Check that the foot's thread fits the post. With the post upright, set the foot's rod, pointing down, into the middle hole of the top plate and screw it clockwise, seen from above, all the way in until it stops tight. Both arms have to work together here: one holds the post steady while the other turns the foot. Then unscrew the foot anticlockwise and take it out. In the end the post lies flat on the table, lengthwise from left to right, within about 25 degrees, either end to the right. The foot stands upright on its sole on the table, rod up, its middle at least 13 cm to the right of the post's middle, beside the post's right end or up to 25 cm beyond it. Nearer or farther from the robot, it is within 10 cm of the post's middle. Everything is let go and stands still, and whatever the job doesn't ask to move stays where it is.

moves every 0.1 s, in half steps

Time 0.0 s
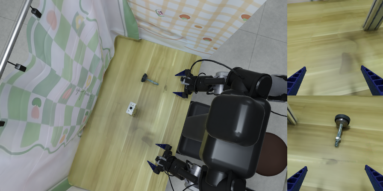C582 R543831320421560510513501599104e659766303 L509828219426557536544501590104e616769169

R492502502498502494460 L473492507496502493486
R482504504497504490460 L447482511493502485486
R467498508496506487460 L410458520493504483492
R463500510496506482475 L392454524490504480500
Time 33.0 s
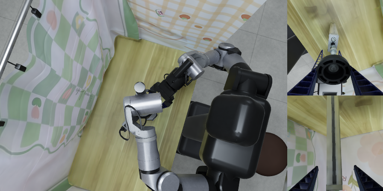C582 R508786283442558443570500429065e604780346 L499750276500600500426500567059e512693213

R515438539463494537500
R513438540463494535500
R506440534461496535500e553524448
R500442525459498536500e526536431
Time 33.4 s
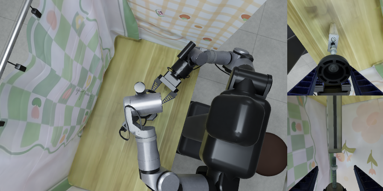C582 R511772288435521427575501434065e619783339 L499750276500600500426500567059e512693213

R489446504459500536500
R477450488458502534500
R479462481466500525500
R481472485475500520500
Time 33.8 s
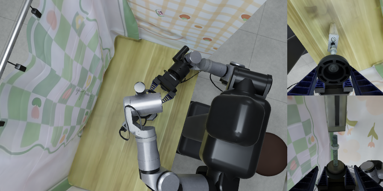C582 R508763286434487426574501433065e617790325 L499750276500600500426500567059e512693213

R489484493487500512500
R495496497e497500505
Re502496514
hold
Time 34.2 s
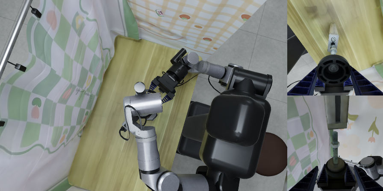C582 R507762285435482426575501433065e615791323 L499750276500600500426500567059e512693213

hold
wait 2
R488492487
R477488474
R472484463
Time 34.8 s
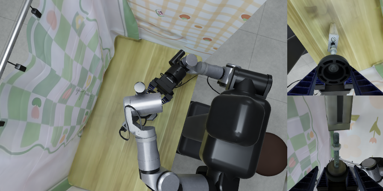C582 R504760282434483427574501433065e613791323 L499750276500600500426500567059e512693213

R469486462e474498517
R472488465e477496520
R478494469
R485496478
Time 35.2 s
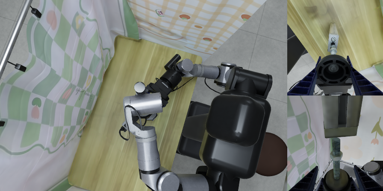C582 R498758276434482427574501433065e608791325 L499750276500600500426500567059e512693213

R489496485
R493498492
R499498496e497496511
Re501496510
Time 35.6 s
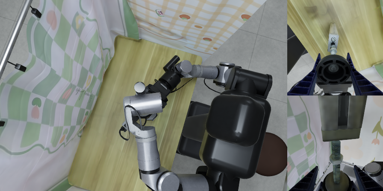C582 R497758275434482427574501433065e607791326 L499750276500600500426500567059e512693213

hold
hold
R499500498500500500460
R499500498500500500460
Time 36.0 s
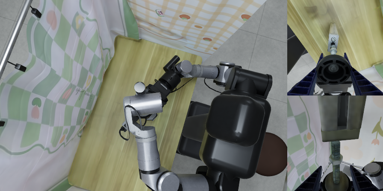C582 R497758274434482427574501433041e607791326 L499750276500600500426500567059e512693213

R499500498500500500460
R500500500500500500469
R500500500500500500481
R500500500500500500490
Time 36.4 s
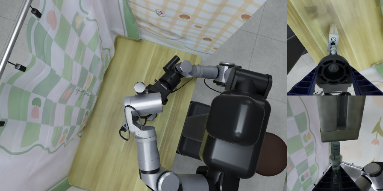C582 R497758274434482427574501433011e607791326 L499750276500600500426500567059e512693213

R500500500500500500490
R500500500500500500490
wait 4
L500500500500500500537
L500500500500500500537
L500500500500500500531
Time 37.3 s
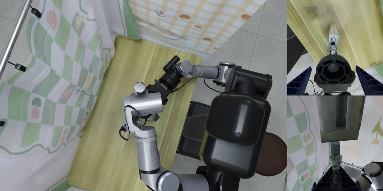C582 R497758274434482427574501433011e607791326 L499750276500600500426500567089e512693213

L500500500500500500511
hold
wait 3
L493482492498510501500
L486462483497520503500
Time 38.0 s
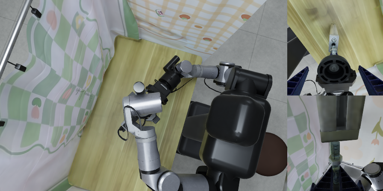C582 R497758274434482427574501433011e608790327 L498747275499600499430500571095e512692213

R519500521505500496490 L478468476497534511500
R536500541510500491490 L471484469497546518500
R556506566517500488490 L470506463498552520500
R569508579522500489490 L468520466498552520500
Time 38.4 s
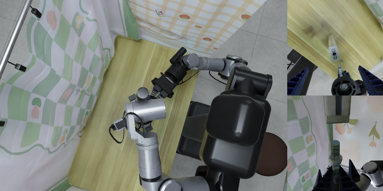C582 R506758284434493425575501434011e614786335 L492745269486599500458494590095e512691207

R546528580542506506490 L470530465498552520500
R522546571557510522490 L471528467498552521500
R500556559560510531490 L470528465498552521500
R488558548561508533490 L473528467500552519500
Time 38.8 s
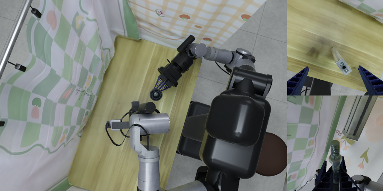C582 R509768297429510430567541438011e621781340 L485750262472596507496491600095e510694194

R482558541560508536490 L472528465500550519500
R482554541560508538490 L472528465498550520500
R483556539557508534490 L473532467498552521500
R485558538557508534490 L475534468500550521500
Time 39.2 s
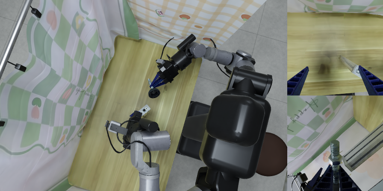C582 R505779305421518441547580463011e622783338 L478755255462590519534494594095e511698179

R486558536559508534490 L482546470505548523500
R486558534561508533490 L488558474509546529500e524548404
R487556525562506531490 L502576479513540529500e531552406
R490558520561504527490 L515586487517534528500
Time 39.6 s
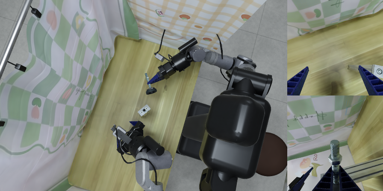C582 R502791312414522455523597505011e624785332 L474766252451577541562498578095e516707161

R493556513563502526490 L527594492519526526500
R495556510564504524490 L532598494522518522500
R497554503565502521490 L542596499521516521500
R497554499565502521490 L547598502521514519500
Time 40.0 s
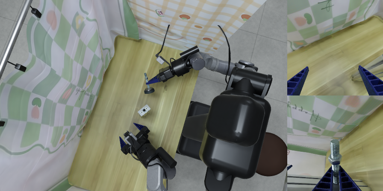C582 R500802314408525468505585552011e628786326 L477782252443559558572500570095e522717150

R498554494565502519490 L557594509522514518500e517600474
R501556489566502517490 L565596513522512518500e522622478
R500552487566500517490 L574590521524508517500e529636487
R500554487566502515490 L576584522524504516500e540642494
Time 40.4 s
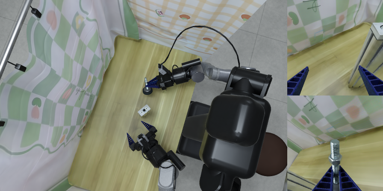C582 R499813314405524483496549587011e631787318 L487795256441540570577501564095e526737148

R501556489566502515490 L581580523521500512500e552638500
R500556487566502517490e507498487 L576574522518498509500
R503578489554502512490 L570566522516498510500
R505596488544500507490 L566562523514500512500
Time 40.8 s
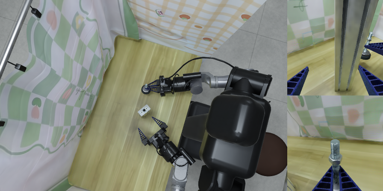C582 R499826313402518494495506600011e631787316 L501807263437522575577500564095e536761150

R502588493524498503490 L555554516511500507500
R501568496506498500490 L541542510506500505500
R499536498 L520522504
R501512497 L508512500e515510502
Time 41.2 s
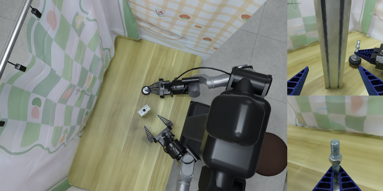C582 R499837312402518495495500600011e627788321 L508813265437517576577500564095e543770153

R500500500 L502502499e510504499
L502502499
hold
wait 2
R500506500 L490504516
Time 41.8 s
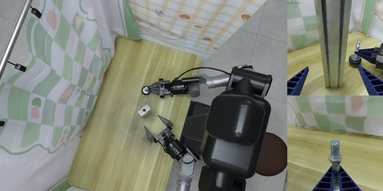C582 R499837312402518495495500600011e627788321 L508814265437518575577500564095e543771153

R500512500 L476506531
R500518500 L463504541
R499518498 L459506544
R499516498 L464506539
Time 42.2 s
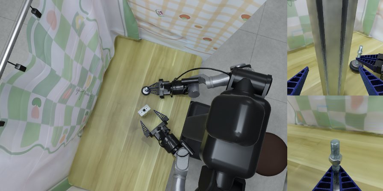C582 R499840312402518495495500600011e625788323 L501816273437518576577500564095e540774159

R500514500 L468504533
R500510500 L478504524
R500506500 L483502518e500512515
L490502509e504508507
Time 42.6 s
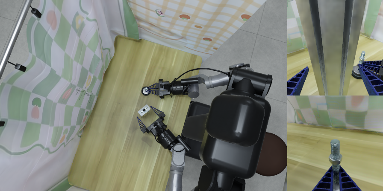C582 R499842312402518495495500600011e624788323 L497816278437517576577500564095e538777163

L496500501
hold
hold
hold
R500500500500500500540 L500500500502498499460
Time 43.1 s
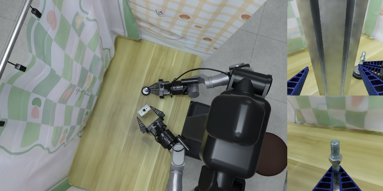C582 R499842312402518495495500600015e624788323 L497817278437517576577500564088e539777163

R500502500500500500540 L500500500502498499460
R502502499500500500540 L497500499500500500460
R502502499500500500521 L497500499500500500460
R502502499500500500507 L500500500500500500460
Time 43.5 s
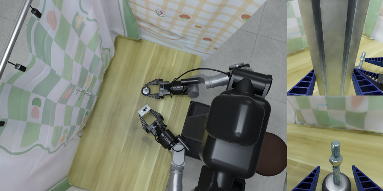C582 R499841312402517495495500600059e624788323 L497817278437517575577499564061e539777163

L500500500500500500460
L500500500500500500460
hold
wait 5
R528494502 L496480495495504497490
